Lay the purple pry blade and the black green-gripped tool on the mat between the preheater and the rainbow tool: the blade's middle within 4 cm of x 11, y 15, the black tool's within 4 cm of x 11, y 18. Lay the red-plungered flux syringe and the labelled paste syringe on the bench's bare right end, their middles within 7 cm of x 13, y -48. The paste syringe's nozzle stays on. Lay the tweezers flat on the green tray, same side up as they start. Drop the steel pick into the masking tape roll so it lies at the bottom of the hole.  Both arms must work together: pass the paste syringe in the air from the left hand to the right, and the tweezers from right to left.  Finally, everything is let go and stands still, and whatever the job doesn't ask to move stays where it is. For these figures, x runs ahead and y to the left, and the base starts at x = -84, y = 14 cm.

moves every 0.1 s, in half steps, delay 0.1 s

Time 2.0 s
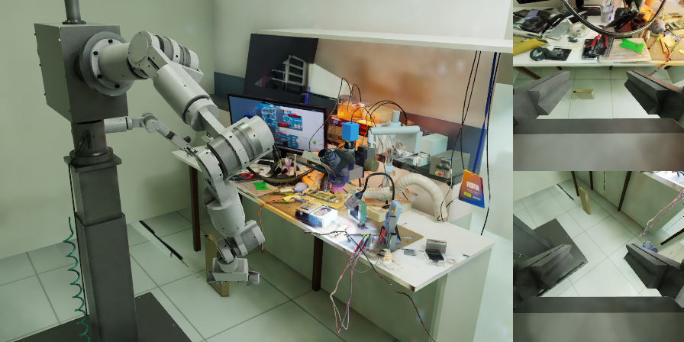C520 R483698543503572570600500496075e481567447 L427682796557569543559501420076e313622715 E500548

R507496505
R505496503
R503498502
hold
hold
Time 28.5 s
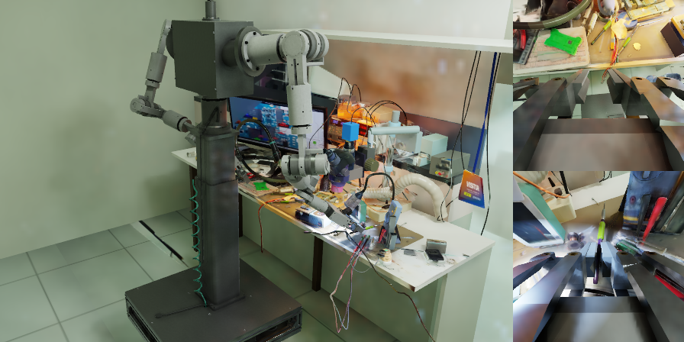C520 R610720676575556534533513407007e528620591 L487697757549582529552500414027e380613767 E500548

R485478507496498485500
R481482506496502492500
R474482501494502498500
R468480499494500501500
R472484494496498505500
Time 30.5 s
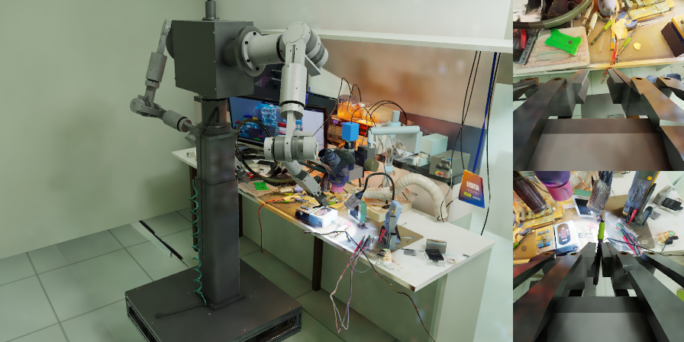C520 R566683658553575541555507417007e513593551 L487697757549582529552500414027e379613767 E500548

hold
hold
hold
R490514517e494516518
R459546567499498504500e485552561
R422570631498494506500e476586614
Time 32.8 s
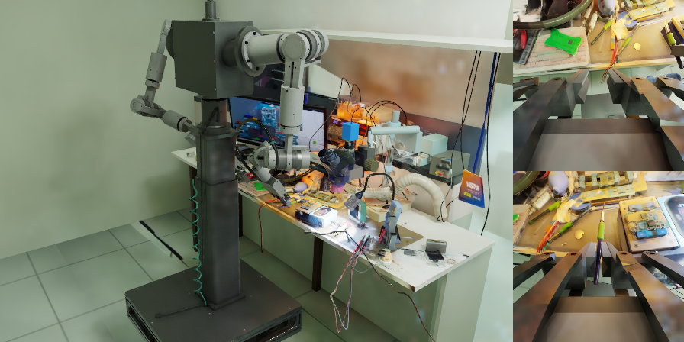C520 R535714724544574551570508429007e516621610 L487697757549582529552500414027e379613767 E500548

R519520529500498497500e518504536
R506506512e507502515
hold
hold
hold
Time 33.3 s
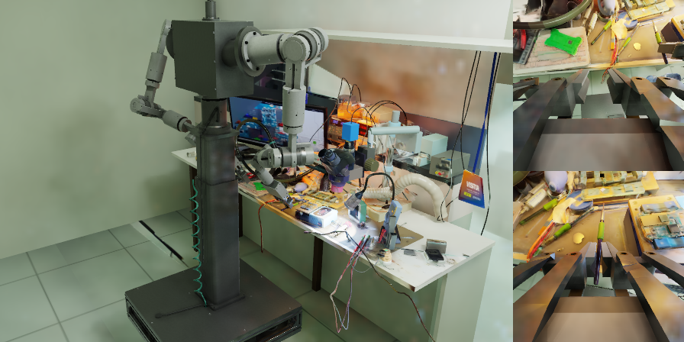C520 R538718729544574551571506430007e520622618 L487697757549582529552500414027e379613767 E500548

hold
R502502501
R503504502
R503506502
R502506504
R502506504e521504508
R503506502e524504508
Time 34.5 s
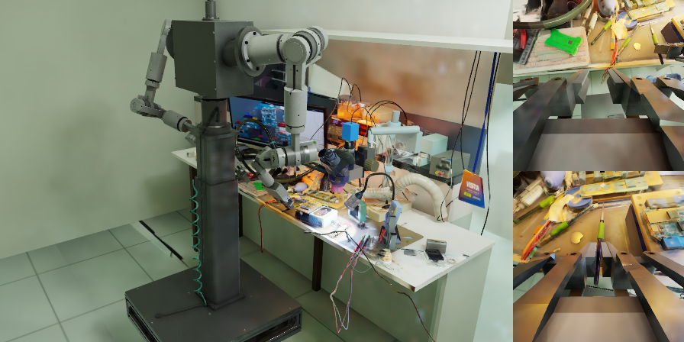C520 R539721730544574551571507430007e524623621 L487697757549582529552500414027e379613767 E500548

R502506501e520502507
R500506503
R503506502
R502506501
R502506501
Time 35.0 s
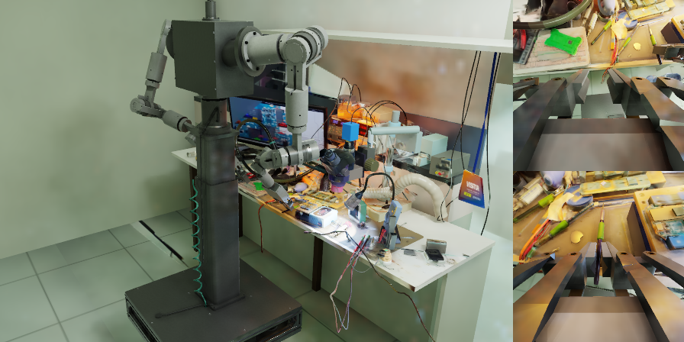C520 R539722731544574551571507430007e526623623 L487697757549582529552500414027e379613768 E500548

R502506501
R500506503e514502508
R502506501e517502507
hold
hold
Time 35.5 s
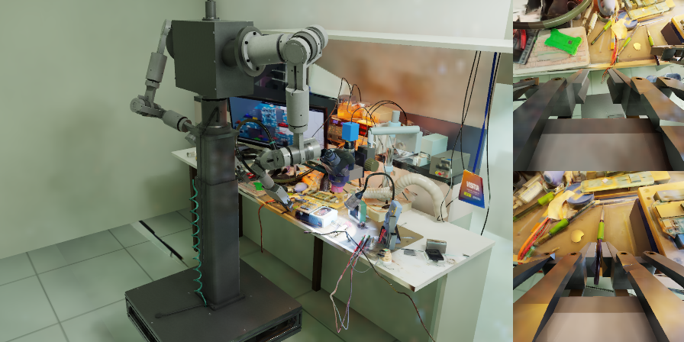C520 R539723732543574552571507430007e528623624 L487697757549582529552500414027e379613768 E500548

hold
hold
R500500500500500500514
R500500500502500501512
R500500500500500500510
hold
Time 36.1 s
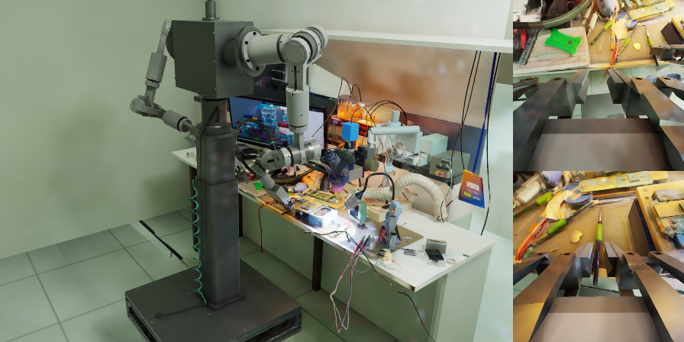C520 R540724731544574552571507430017e528623624 L487697757549582529552500414027e379613768 E500548

hold
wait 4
R496480495
R493462490500500503500
R499444474503498510507
R507430460505494516507
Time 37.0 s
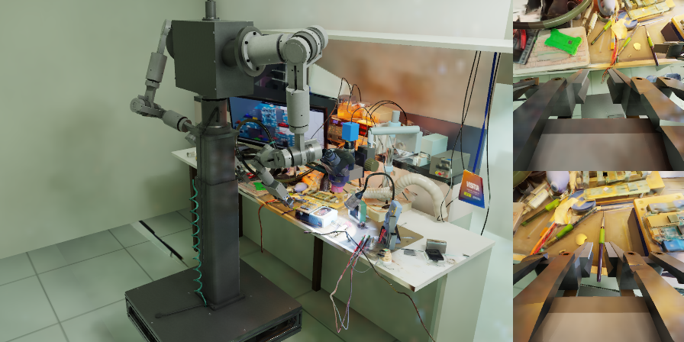C520 R538717730542574553572509431018e530623619 L487697757549582529552500414027e379613768 E500548

R514426451506494522508e579498402
R515424446505492524505e587490408
R517426443505492521507
R516424445506492522505
R515424446508492523507
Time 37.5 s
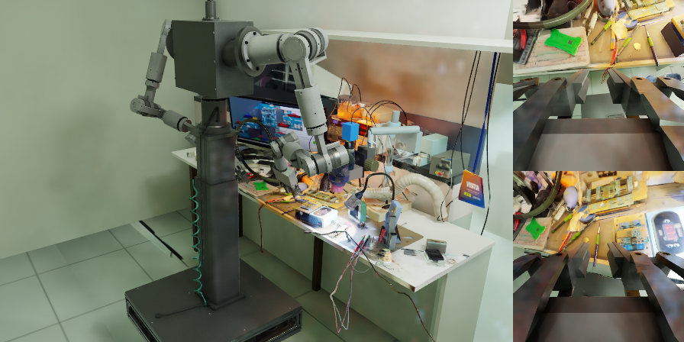C520 R540697718522577559573527437027e549621596 L487697757549582529552500414027e379613768 E500548

R517422446506492522506
R513436455504492518505
R512450464503494512500
R507474480502498507500
R501494496
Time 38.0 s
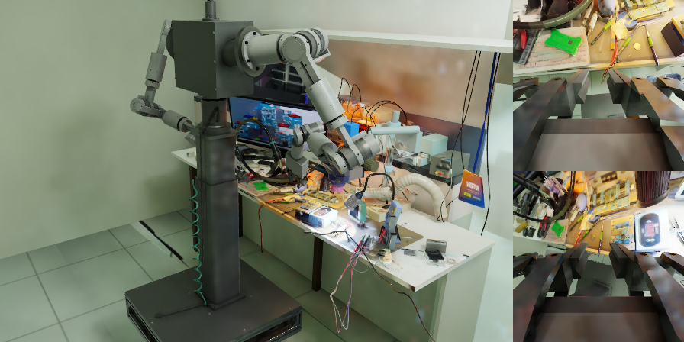C520 R543680706505577563571542443033e567612581 L487697757549582529552500414027e380613768 E500548

hold
hold
hold
L518510503502506497500e510508517
L562538520509520491500e541526555
L611564554515532486500e584540596
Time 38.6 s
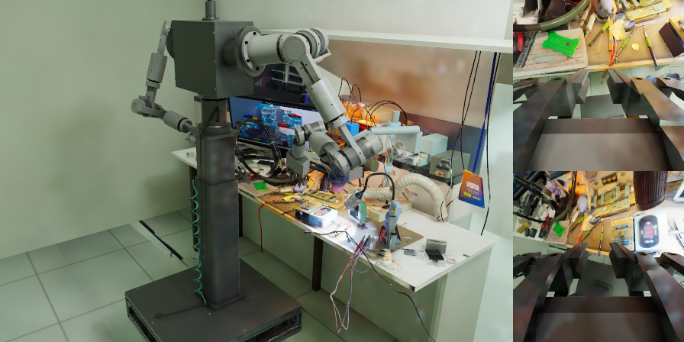C520 R543680706505577564571542444033e569612580 L491699757552581528548500412027e383615771 E500548

L642576597521536488500e613538620
L653568637525530489500e627524625
L638544646522522491500e614508608
L592518607515514496500e574498569
L536506546507504498500e528498526
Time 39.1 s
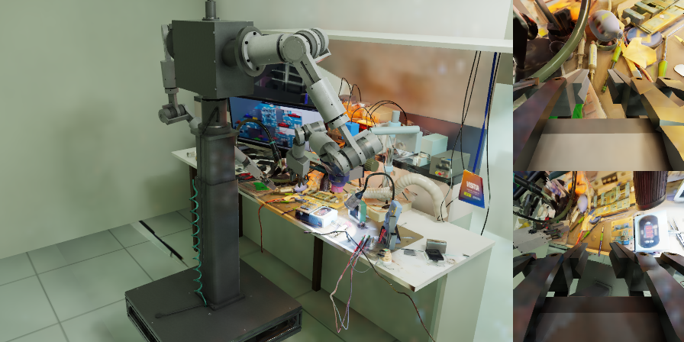C520 R543680706505577564571542444033e569612580 L523716786565571528525514404027e407621797 E500548

L510500507
hold
hold
hold
L501502498
L503502500500498500500
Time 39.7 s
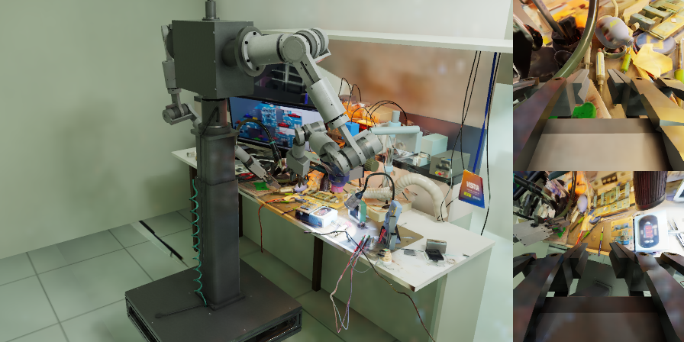C520 R543680706505577564571542444033e569612580 L527716790566570528524516404027e411621801 E500548

L504504501
L507504500
L506502499500498500500
L506502499
L506504499
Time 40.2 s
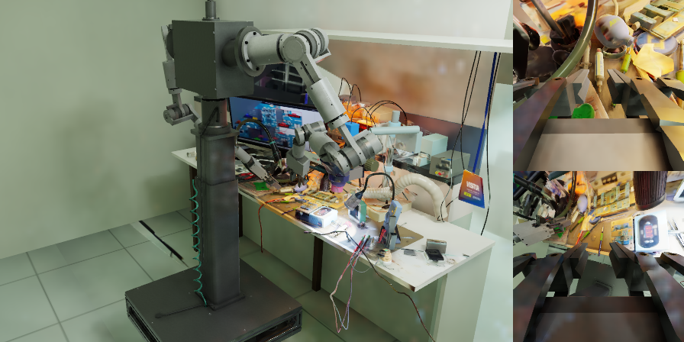C520 R543680706505577564571542444033e569612580 L528717789566570529525516404027e413621800 E500548

L506504499500498500500
L507504500e518498506
L506502499e517498510
L504502501
L504504501
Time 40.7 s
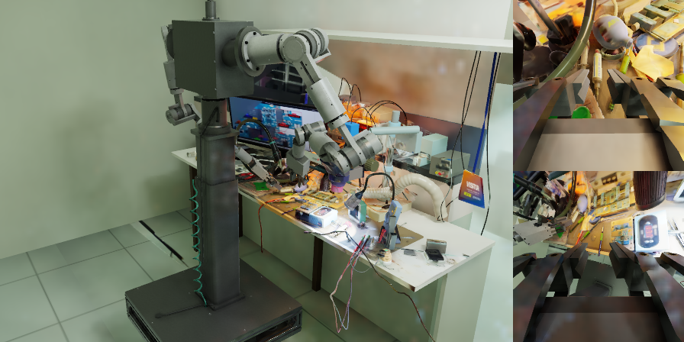C520 R543680706505577564571542444033e569612580 L529717789565570529526515405027e416621800 E500548

L506504502
L506504502
L504504501
L503502500
L504502501
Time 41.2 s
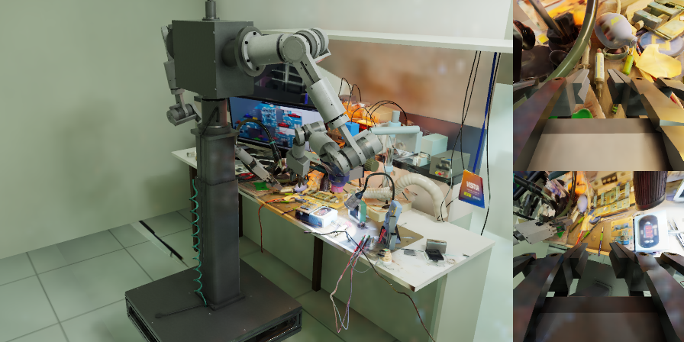C520 R543680706505577564571542444033e569612580 L530719790565570530526516405027e417621800 E500548

L506504502
L506504499e517498507
L506504499e517498507
L506504502
L503502502
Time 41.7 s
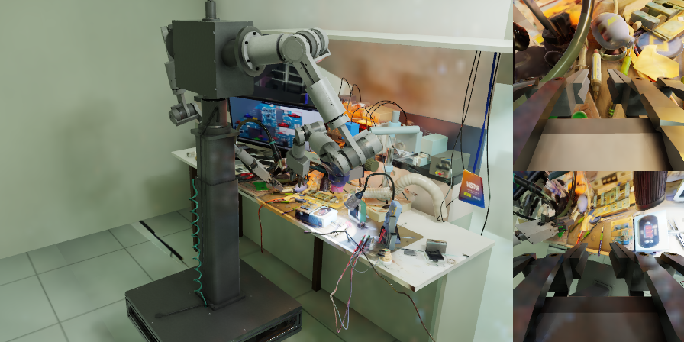C520 R543680706505577564571542444033e569612580 L531719789565570529526515405027e419620800 E500548

L503502500
L504504501
L506504502
L506504502
L506504499
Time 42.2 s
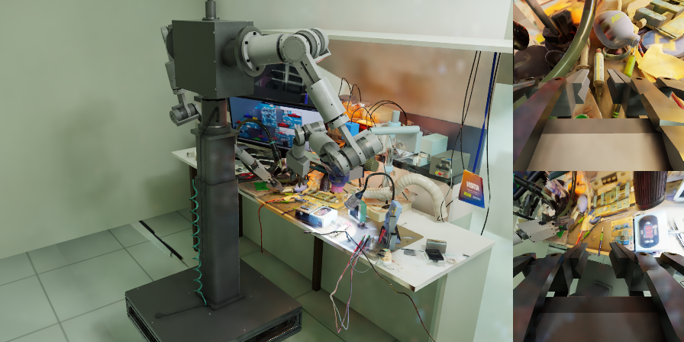C520 R543680706505577564571542444033e569612580 L532720791565570530526516405027e421620801 E500548

L504504498
L504504501e515498506
L504504501e517496507
L504504501
L504504501
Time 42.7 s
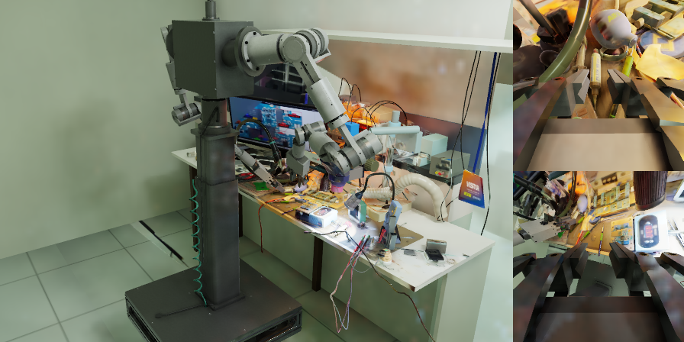C520 R543680706505577564571542444033e569612580 L533721790565570529526515405027e423620801 E500548

L504502501
L502504501
L502506501
L501504498
hold
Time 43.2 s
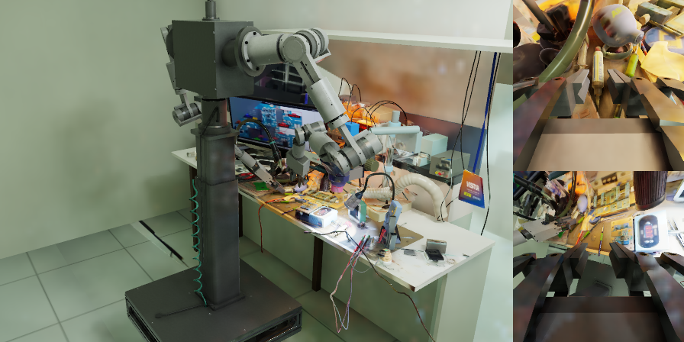C520 R543680706505577564571542444033e569612580 L533723791565570530526516405027e424620801 E500548

hold
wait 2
L500500500500498500494
L502500501500498500494
L500500500500500500487
L500500500500500500487
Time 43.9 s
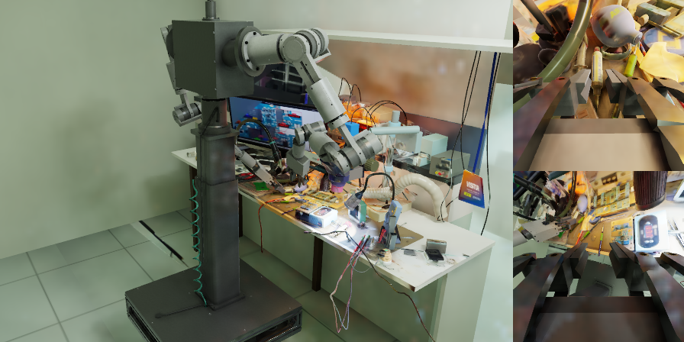C520 R543680706505577564571542444033e569612580 L534723790565570530527516405020e424620800 E500548

L500500500499500502489
L500500500500500500490
L499502502500500500494
L500500500500500500494
L500500500500500500494
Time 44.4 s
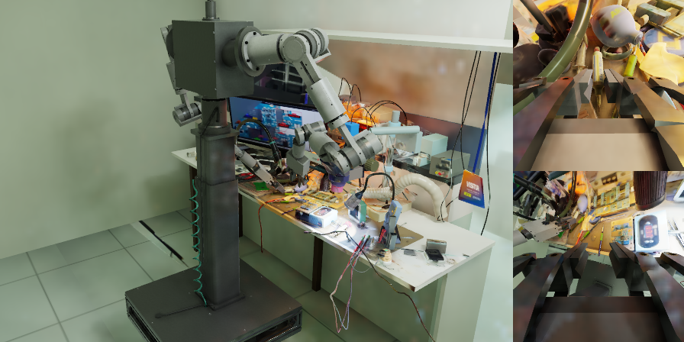C520 R543680706505577564571542444033e569612580 L534723790565570530527516405017e424620800 E500548

L500500500500500500504
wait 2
L498496499500498503500
L495490496500496503500
L492484494499494504500
L489480492499492504500
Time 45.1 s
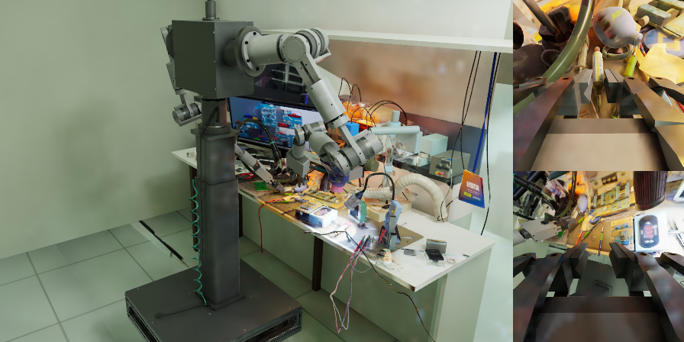C520 R543680706505577564571542444033e569612580 L533721790563571531528517405017e424620800 E500548

L483474485498496503500
L477470481498500506500
L477452473498506499500
L476438472499510492500e458500537
L479442475500506493500e471500523
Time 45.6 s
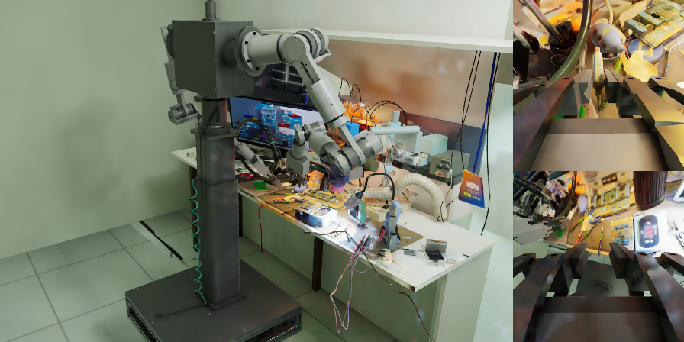C520 R543680706505577564571542444033e569612580 L528711784563572529527515405017e418620801 E500548

L483450480502500497500
L487474491
L497494498
hold
hold
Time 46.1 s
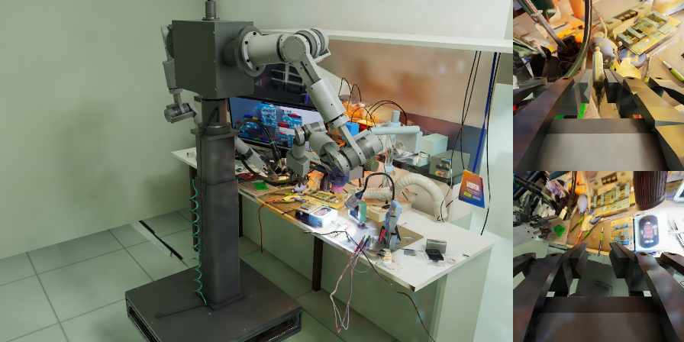C520 R543680706505577564571542444033e569612580 L525703781565570529527515405017e413620803 E500548

hold
L500500497500498497500e498500496
L496500492498496496500e496502495
L491498486495494494500e492502494
L490494480491492489500e487502491
L486492472491490486500e485502487
L483490463487488483500e484502481
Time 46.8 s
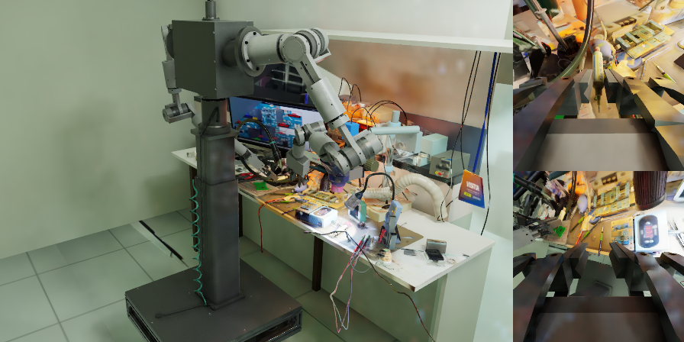C520 R543680706505577564571542444033e569612580 L523702778568567530533509406017e411621801 E500548

L482488457484488481500e480502480
L481484451483488480500e480502480
L479480445479488477500e478502479
L478478439478490476500e477500478
L476476435475492477500e477500478
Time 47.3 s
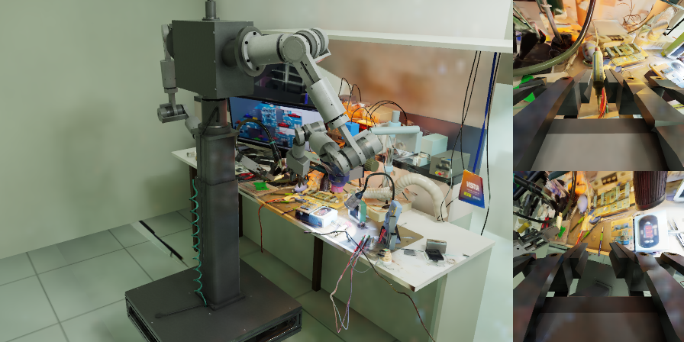C520 R543680706505577564571542444033e569612580 L518697765576558527543485411017e406621796 E500548

L474472434474492478500e478500479
L474472434474494478500e479500477
L477472436474494481500e481498479
L476474441476496482500e483498480
L480474446477498483500e485498484
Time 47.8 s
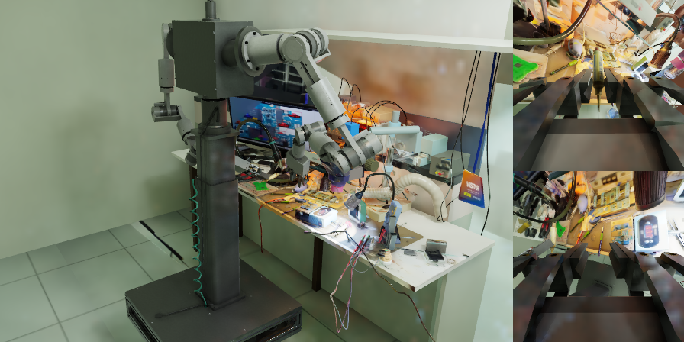C520 R543680706505577564571542444033e569612580 L512690748585548520543455422017e401621791 E500548

L483478455482498487500e487498488
L485484467486498492500e491498489
L491492479492500497500e494500495
L498498493e498500499
hold
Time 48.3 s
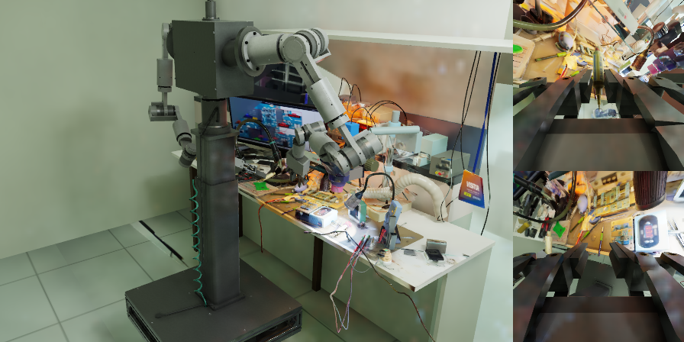C520 R543680706505577564571542444033e569612580 L508686740589544515540443429017e398621788 E500548

hold
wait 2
R490502507500498503500e498502506
R462510524503494512500e493508512
R433518545509492521500e486514519
R416516565514492528500e479518529
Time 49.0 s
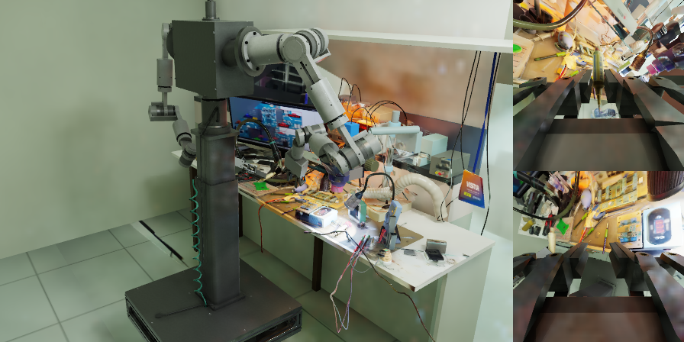C520 R538682709498576565570548446033e567613581 L508686739589544515540442429017e398621788 E500548

R413508578518494533500e475520534
R426498585521500533500e473520537
R448492581520504530500e474518536
R469490574518508526500e476516532
R485490558515510521500e481512526
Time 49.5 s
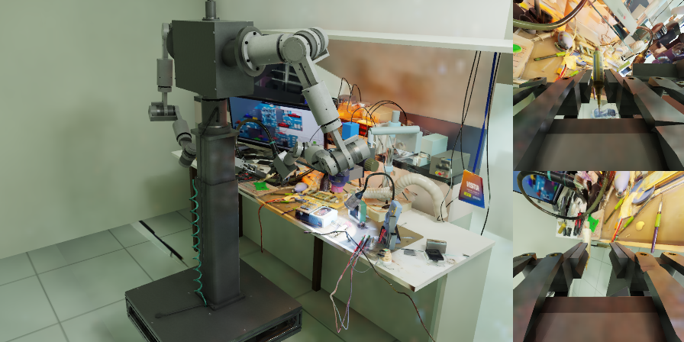C520 R519682730479560577554573458033e562617589 L508686739589543515540442429017e398621788 E500548

R495494534510506510500e488508516
R499498512e495502506
hold
hold
hold
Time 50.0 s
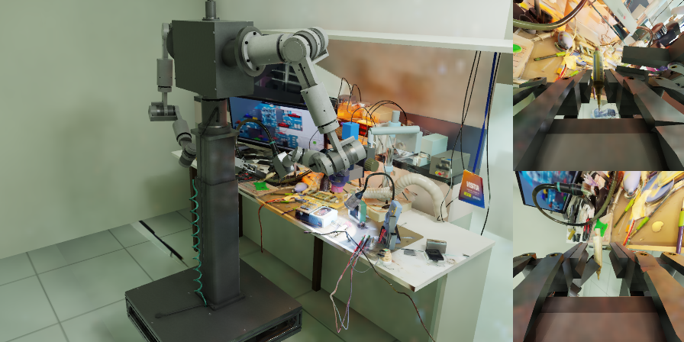C520 R518681736478553582547579461033e559619593 L508686739589543515540442429017e398621788 E500548

hold
R500502503
R501502506
R500502507
R498502506
hold
R499502504
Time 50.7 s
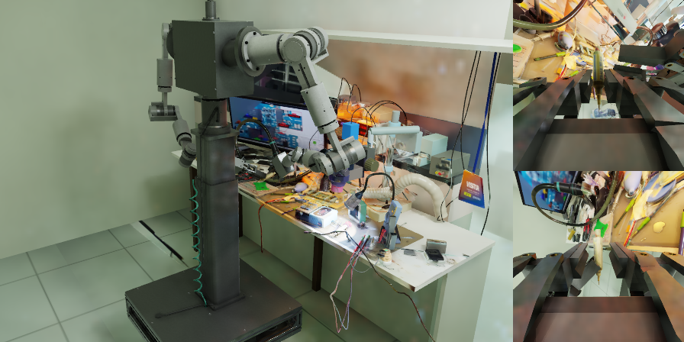C520 R518681737478553582547579461033e559619594 L508686739589543515540442429017e398621788 E500548

R499504504
R501502506
R500502507
R498504506499500502500
R499504504
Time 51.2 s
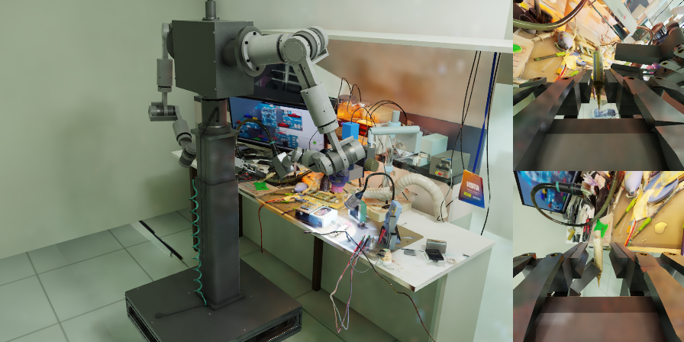C520 R518682739477553582547579461033e559619595 L508686739589543515540442429017e398621788 E500548

R501502506
R499502504
R499502504
R501504506
R500504507
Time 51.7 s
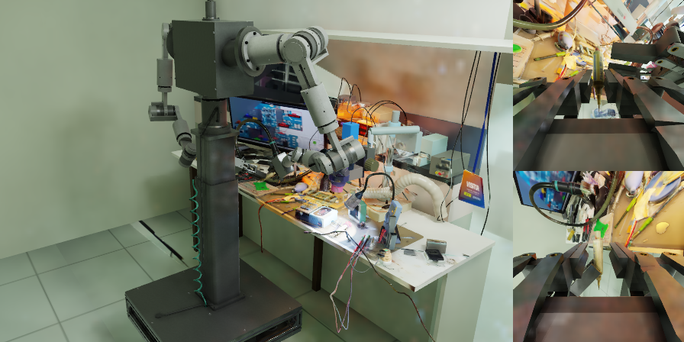C520 R518683740477554581546579461033e560620597 L508686739589544515540442429017e398621788 E500548

R499502504
R499502504
R498504506
R498504506
R499502504
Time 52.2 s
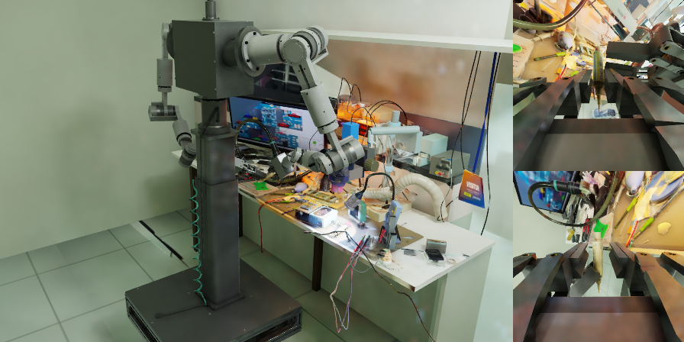C520 R518684741477554581546579461033e560620599 L508686739589544515540442429017e398621788 E500548

R499502504
R499502504
R499502504
R498504506
R498504506
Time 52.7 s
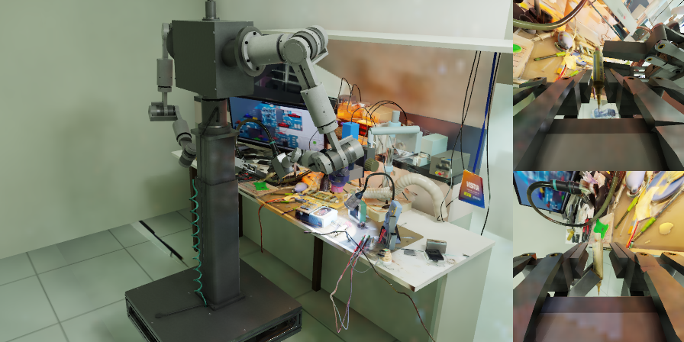C520 R518685743477554581546579461033e560620600 L508686739589544515540442429017e398621788 E500548

R498504506
R498504506
R499502504
R499502504
R499502504
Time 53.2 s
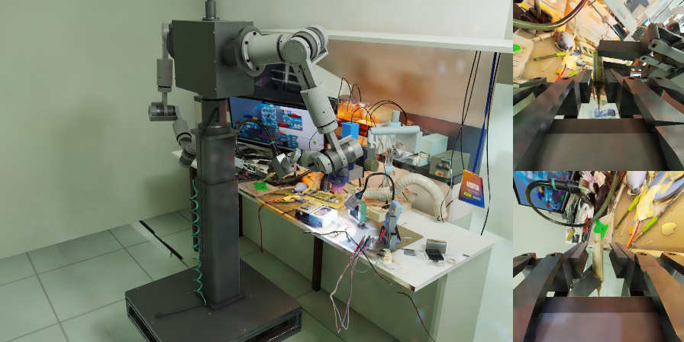C520 R517686744477554581546579461033e559621602 L508686739589544515540442429017e398621788 E500548

R498502506
R498504506
R498502503
hold
hold
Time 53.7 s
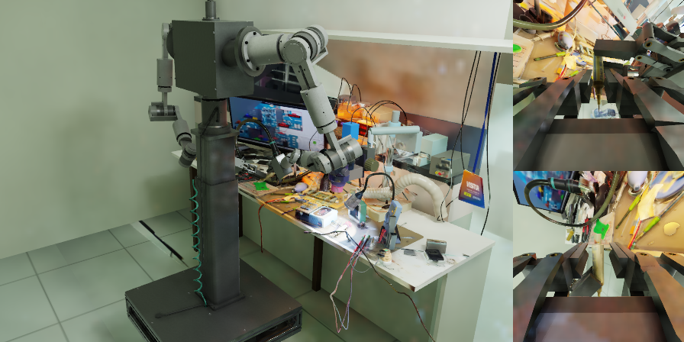C520 R517686745477554581546580461033e559621603 L508686739589544515540442429017e398621788 E500548

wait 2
R500500500500500500494
R500500500500500500494
R500502500500500500487
R500500500500500500487
R501500498500502500487
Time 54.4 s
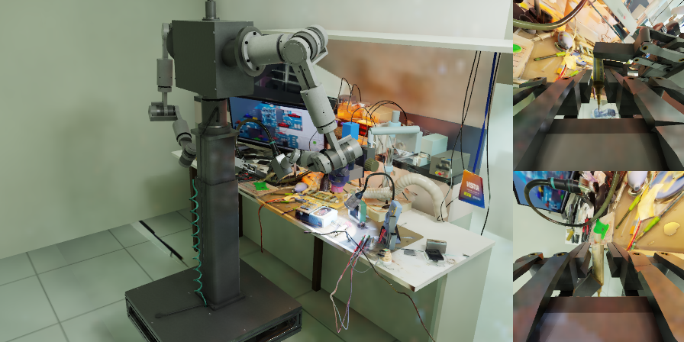C520 R517686745477553581546580461021e559621603 L508686739589544515540442429017e398621788 E500548

R500500500500502500490
R500500500500500500494
R500500500500500500494
R500500500500500500494
R500502500500500500504
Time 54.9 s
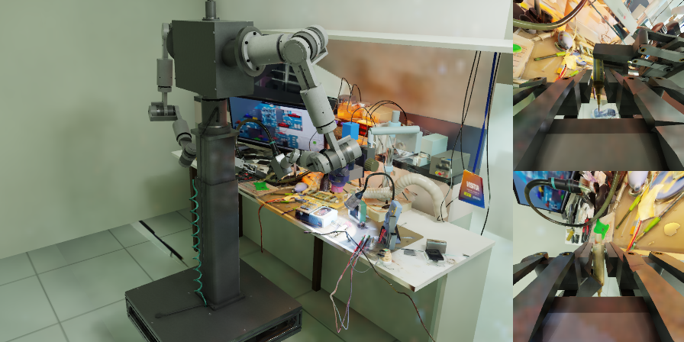C520 R517686745477553581547579461017e558621603 L508686739589544515540442429017e398621788 E500548

hold
hold
L500500500500500500514
L500500500500500500514
L500500500500500500512
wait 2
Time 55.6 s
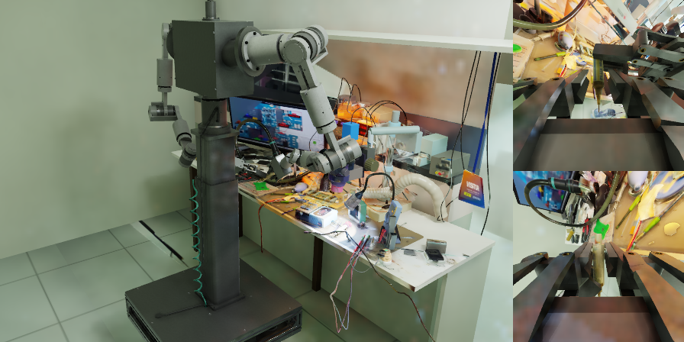C520 R517686745477553581547579461017e558621603 L508686739589544515540442429029e397620789 E500548

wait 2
L498500499
hold
L485488497
L471478496
L476476502499508504500
L486478509499516512500
L499480519497522518500
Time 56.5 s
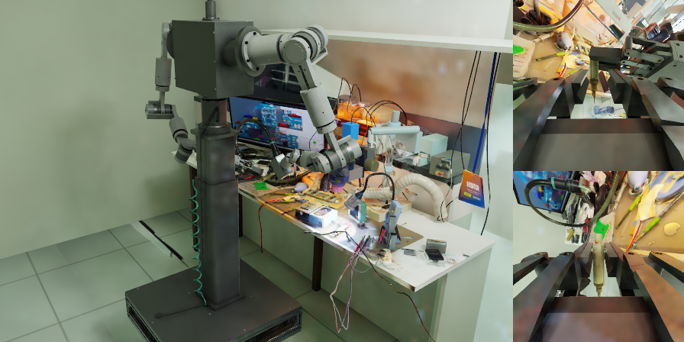C520 R517686745477553581547579461017e559621603 L504681738588546511538443427029e394620793 E500548

L507482528497526520500
L510480530497526520500
L510482530499528522500
L512480528496528522500
L512482528496526522500
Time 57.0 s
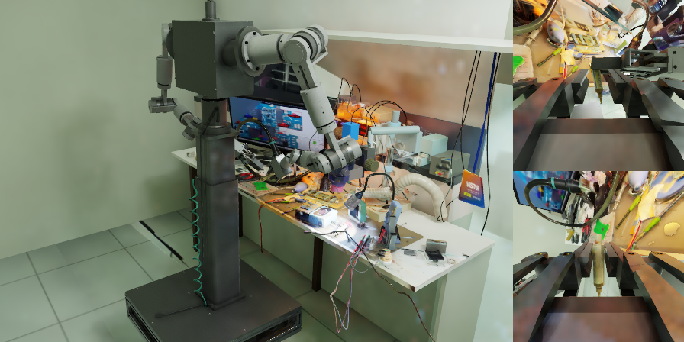C520 R517686745477553581547579461017e559621603 L505676745577562489529449419029e395616816 E500548

L513480527497526520500
L514480528500528520500
L513480529499528522500
L515480531498526523500
L514480532499526522500e591432579
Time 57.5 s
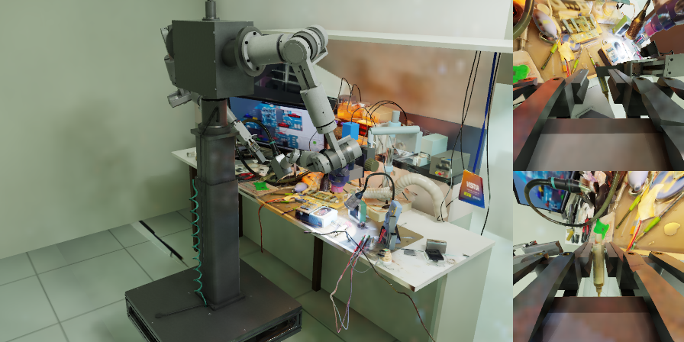C520 R516686745477553581547579461017e559621603 L508671752557576470517453413029e415605841 E500548

L518476530499528519500e588424572
L516476529497528520500
L516476529499526522500
L513476529499526522496
L519474531499528522500
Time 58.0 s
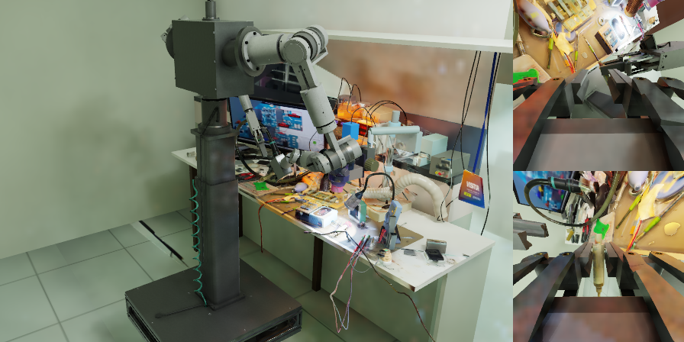C520 R516686745477553581547579461017e559621603 L510666759531585457502454411029e439584858 E500548

L517478525499522519500
L514480518498516513500e542460501
L507490510500508507500e517490497
hold
hold
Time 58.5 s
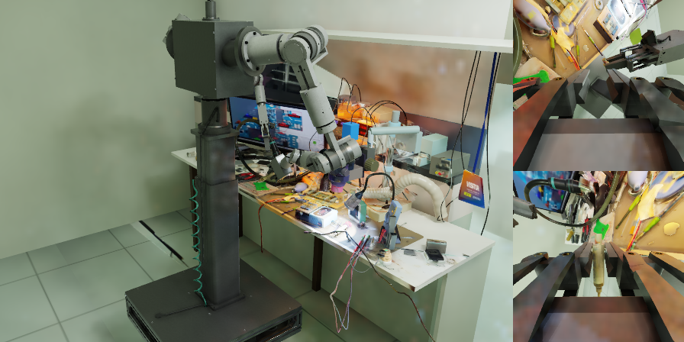C520 R517686745478554581547579461017e559621602 L514662765513587453494454412026e453569861 E500548

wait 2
R516506485497502498500e501498486
R564522443493506492500e507488446
R622542384487508483500e517472396
R665550326482508474500e526450356
R690544278476506465500e531422329
